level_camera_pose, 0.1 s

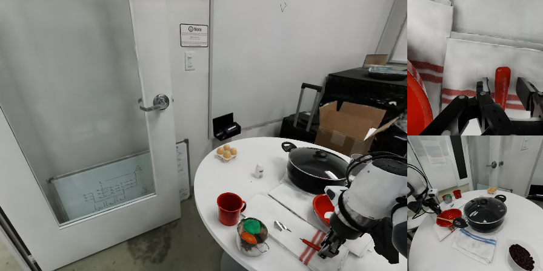R 370 586 378, -11 99 9, -64 -1 -77, 35. Camera 603, 0 46 89, 100 0 0
R592646344489599509436499423035

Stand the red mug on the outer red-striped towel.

R593646344489599509436500423034
